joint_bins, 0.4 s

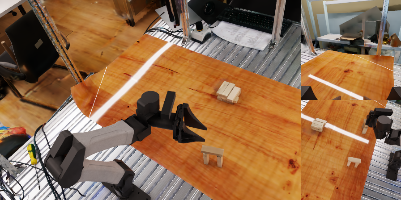R joints -7 60 26 22 59 10, 263 -175 179, 40 -91 -11, -92 -40 -1, 42. Camera -165 -516 1002, 41 53 -74, 63 -76 -19

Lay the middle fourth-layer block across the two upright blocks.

done
